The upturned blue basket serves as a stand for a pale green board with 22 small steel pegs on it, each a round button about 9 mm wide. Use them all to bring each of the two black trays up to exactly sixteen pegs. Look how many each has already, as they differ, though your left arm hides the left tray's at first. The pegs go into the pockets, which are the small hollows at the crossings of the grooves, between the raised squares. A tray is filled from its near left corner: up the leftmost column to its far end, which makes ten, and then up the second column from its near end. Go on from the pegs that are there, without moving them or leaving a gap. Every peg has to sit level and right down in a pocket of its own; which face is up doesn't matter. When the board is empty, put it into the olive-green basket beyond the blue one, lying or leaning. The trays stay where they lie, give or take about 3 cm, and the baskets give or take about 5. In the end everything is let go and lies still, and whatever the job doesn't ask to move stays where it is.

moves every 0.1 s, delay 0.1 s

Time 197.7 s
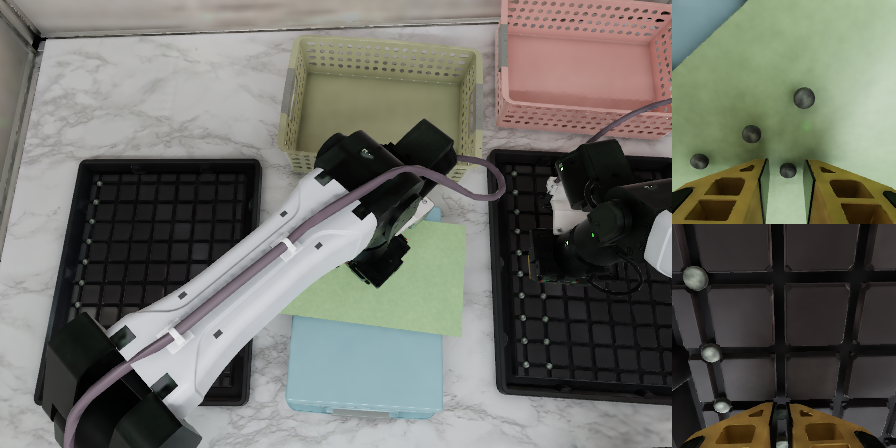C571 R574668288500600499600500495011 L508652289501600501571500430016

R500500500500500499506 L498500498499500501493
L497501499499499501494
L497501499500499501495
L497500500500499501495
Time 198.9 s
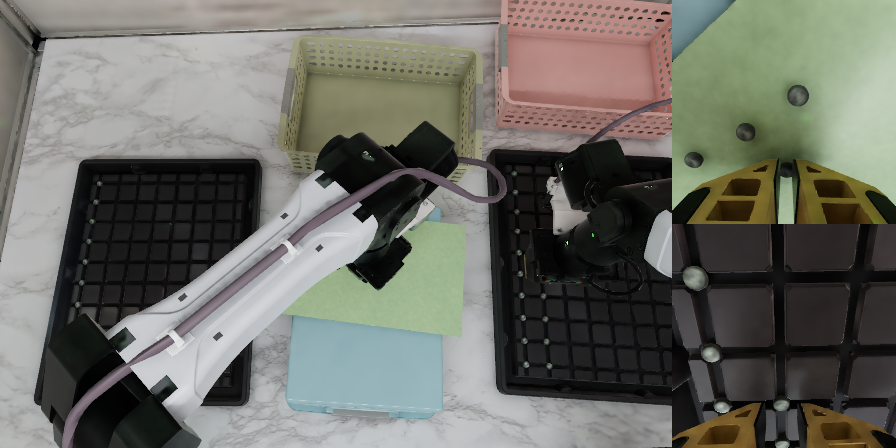C571 R574669288500600499600500495018 L508652289501600501571500430007

hold
hold
hold
hold
hold
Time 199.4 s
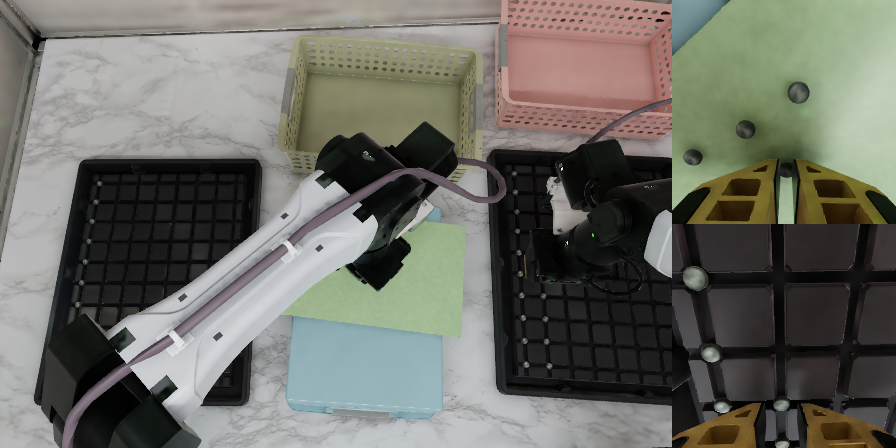C571 R574669288500600499600500495018 L507651288500600500572500430007

L501501502
L502501503
L503501504
L503501504
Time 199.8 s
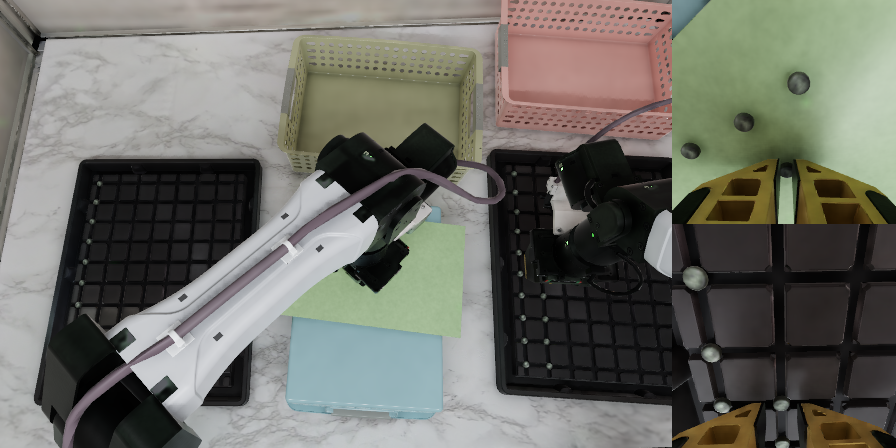C571 R574669288500600499600500495018 L506651287499600499572500430007

R500492500500498500500 L503496504
R500483500500495500500 L503491504
R497469500500491500500 L494479503501498498500
R494455502500487500500 L485467502502495498500
R490451502501486500500 L472465501502492497500
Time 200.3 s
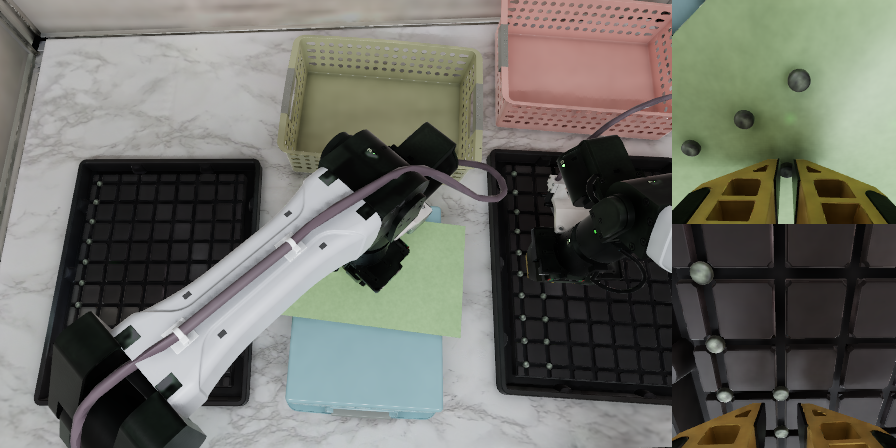C571 R574664289500600498600500498018 L505651286496600496572500430007

R487453499501485500500 L462464502504490496500
R487458494500486500500 L454464502505488495500
R484463493499487500500 L451467499506488495500
R481465495500487500500 L454473499506489495500
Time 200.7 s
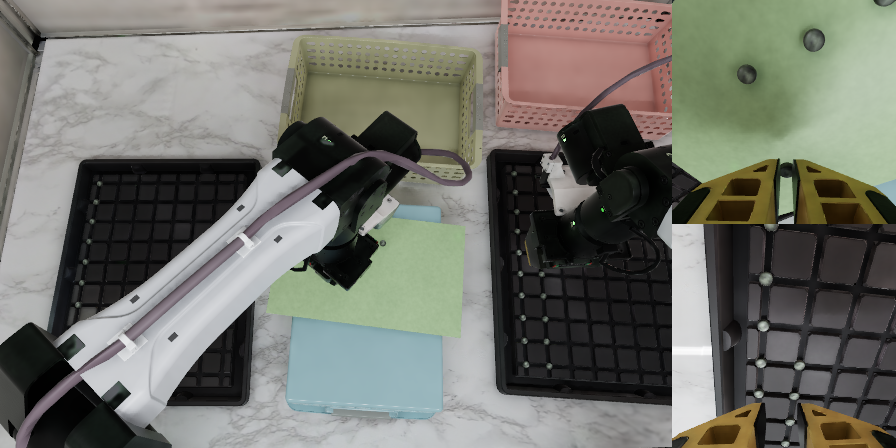C571 R569654291500600499600500509018 L493646285495600495579500438007

R479466496500487500500 L456479499506490495500
R476471497500488500500 L457483502507490494500
R475476497499488500500 L457485504508490494500
R474481498498488499500 L459485506510491494500
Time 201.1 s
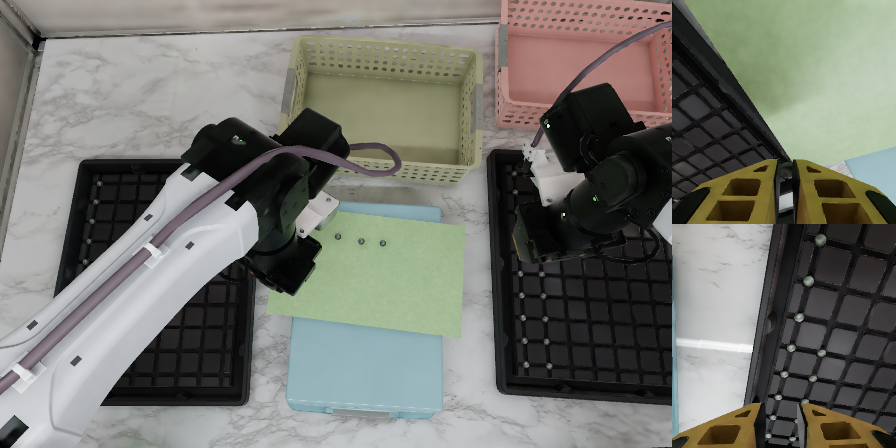C571 R561645291499600502598501520018 L476644282494599491586500448007

R473487498497489499500 L461486507511492493500
R472489499497489499500 L461488507511493494500
R472490499498489499500 L460490508511493494500
R472491500499489499500 L460492508511494495500
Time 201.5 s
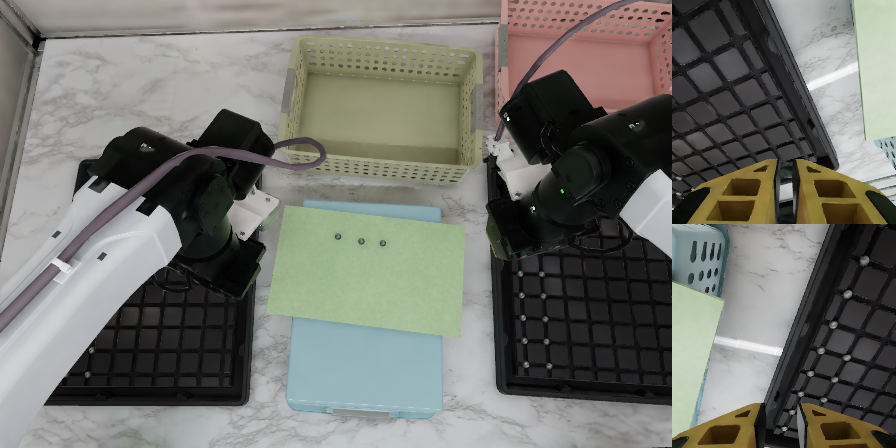C571 R551642292499600500595501530018 L462644280496599491591500459007

R471492501499490499500 L459494508511494495500
R471494501498490499500 L459495508511494496500
R471495502498490499500 L459497508511494496500
R472497502499490499500 L460500508512495497500
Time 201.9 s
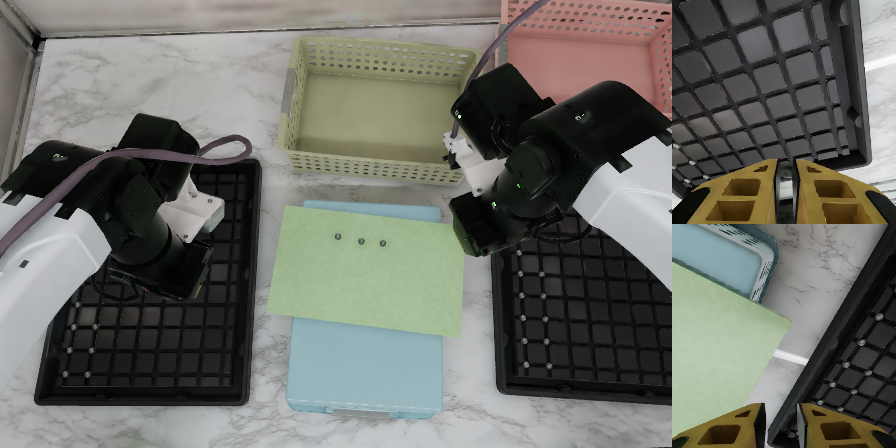C571 R541641294499600500592501539018 L448646279498599490595499470007

R472497501499490499500 L460501508512495497500
R471498502499489499500 L460504509512495498500
R471499503499489499500 L459506510512495498500
R471501503499489499500 L460509510512495499500
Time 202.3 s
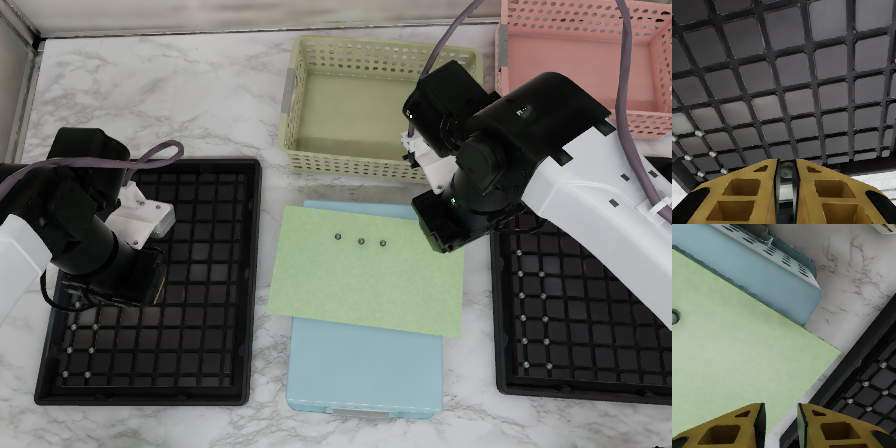C571 R531641295499600500588501547018 L434650277500599489598498480007

R473504501499488498500 L461512510513496499500
R473506501499488498500 L463515511513496500500
R475507501499489498500 L466515512513496501500
R482505500499491499500 L475509515513498501500
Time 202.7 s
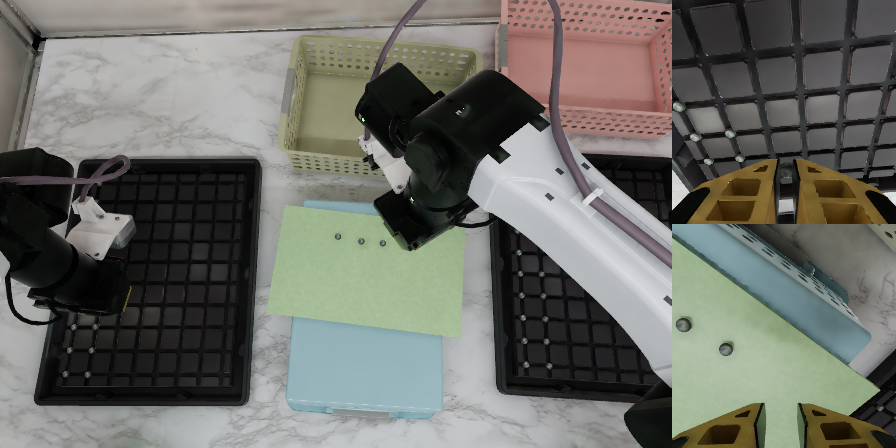C571 R522643297499600500584501555018 L423657275501599489599497490007

R487506499499491499500 L480510516512498501500
R491506498499491499500 L483512515511498501500
R490506499499491499500 L484514512510497501500
R489506499500491500500 L486513511509497501500
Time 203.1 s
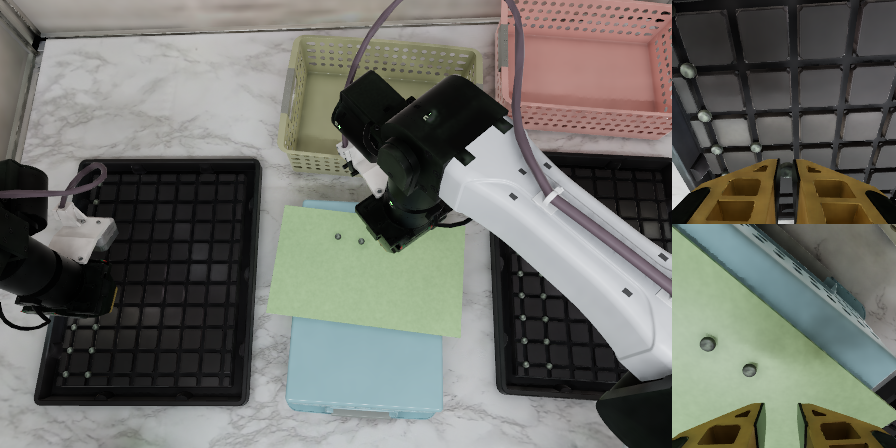C571 R519646296500600499581500559018 L418661275501600492600498495007

R490505500500492500500 L488510512509498501500
R491504500500493500500 L489508513509498502500
R492503501501494501500 L491505512509499502500
R492504502501494501500 L492505511508499501500
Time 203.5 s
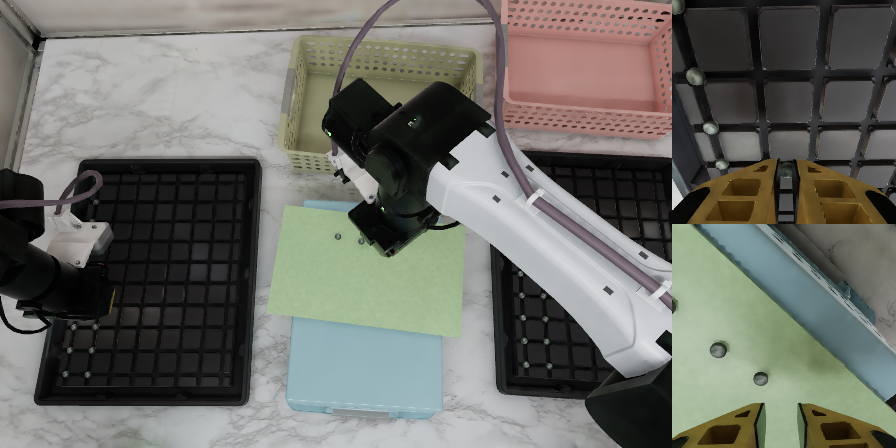C571 R517648296501600498579500562018 L416664275501600493600498497007

R492504501501494501500 L491505511508498501500
R492505501501493501500 L491506510508498501500
R492507500501494501500 L492507509508498501500
R494507501501494501500 L493504510508499501500
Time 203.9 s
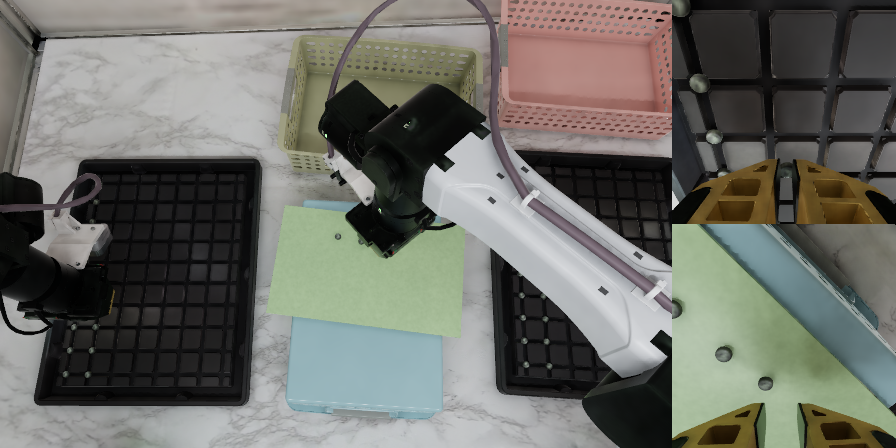C571 R516648296500600499577501564018 L415666275501600493600499499007

R495507500500495500500 L494501511508499501500
R496506500500496500500 L495499511508499501500
R497505499500496500500 L495499511507500501500
R497505499500496500500 L495499510507500501500
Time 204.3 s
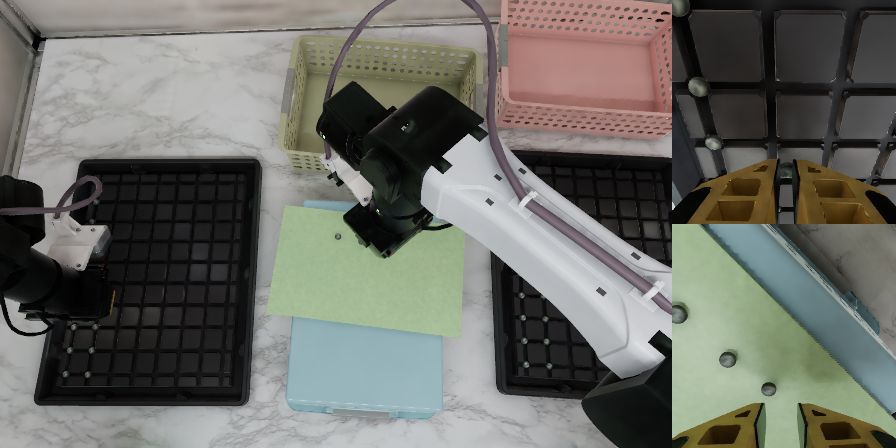C571 R516648296500600499577501564018 L415667275501600494600499499007

R497505499500496500500 L495499510507500501500
R497504499500497500500 L496498509507500501500
R498503500 L497497507505500501500
R499503500 L499496506505501501500
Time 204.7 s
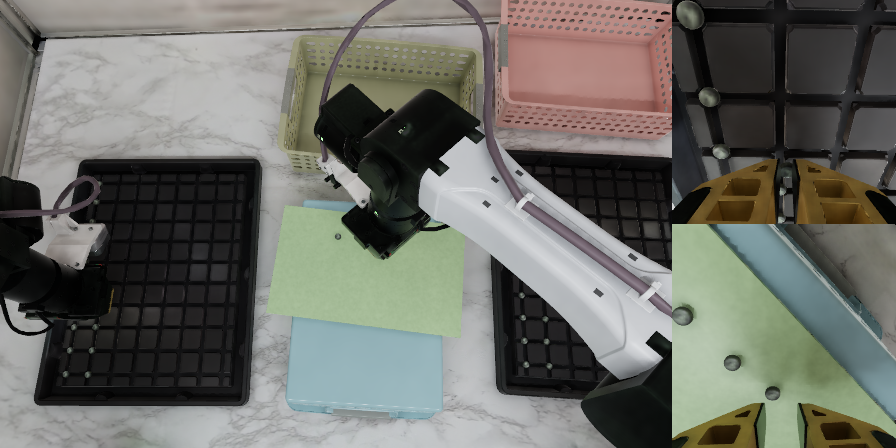C571 R515649296500600500575501567018 L413668277500600497600500500007

R500502500 L499495504504501500500
L500495502
L500496501
L501498500
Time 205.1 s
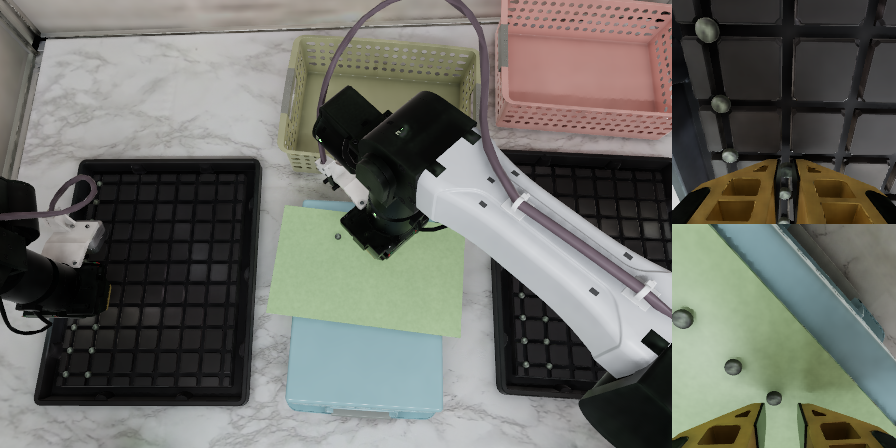C571 R515649296500600499574501567018 L413667278499600500600501500007

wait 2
R500502499 L501501500
R499503498 L501502500
R499505498 L501503499
R498504498 L500504499
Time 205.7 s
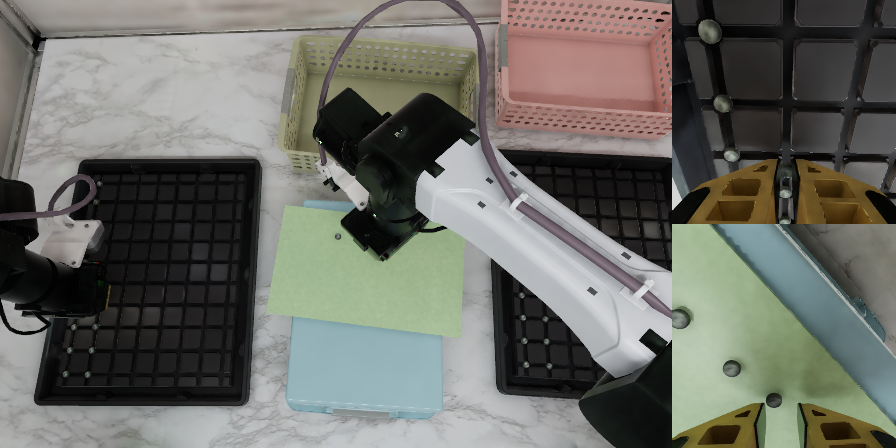C571 R515651295500600499574501567018 L413667278499600500600501500007

R498503499 L500504500
R498502499 L500504501
R498501499 L500504501
R498501500 L500505500
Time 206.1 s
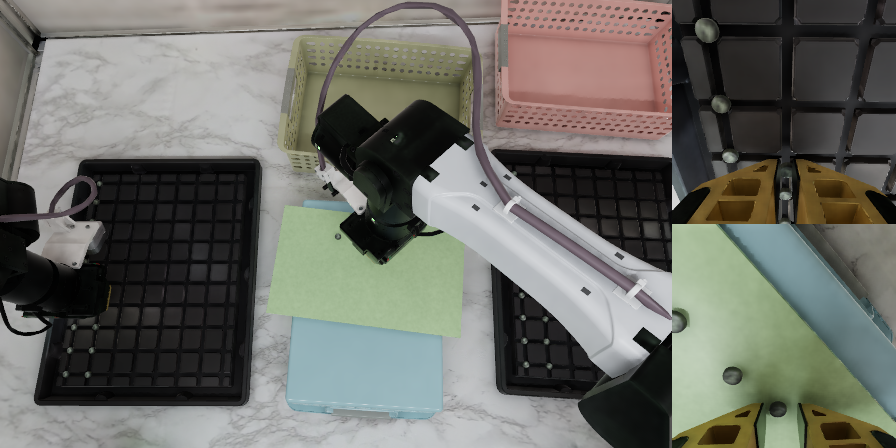C571 R515652295501600499574500567018 L413667278499600501600501499007

L500505499
L500504499
L500503500
L500503500
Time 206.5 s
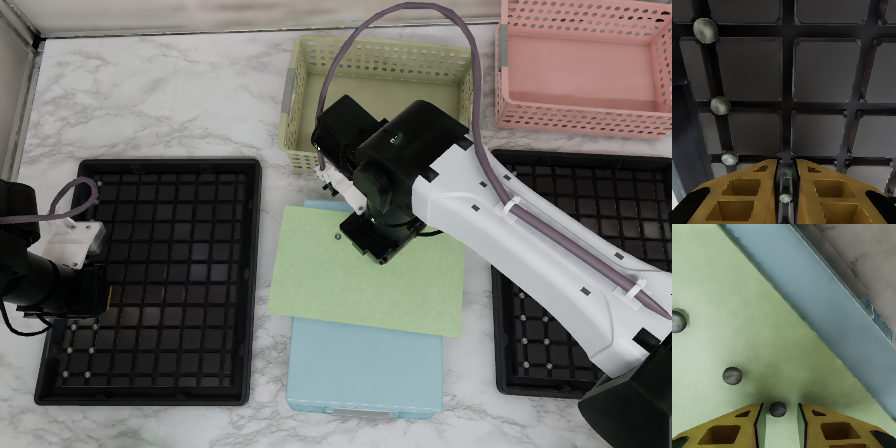C571 R515652295501600499574500567018 L413668278499600501600501499007

L500503500
L500503500
L500503499
L501503499
L501503499
L501502499
L501502499
L501502499
L501502500
hold
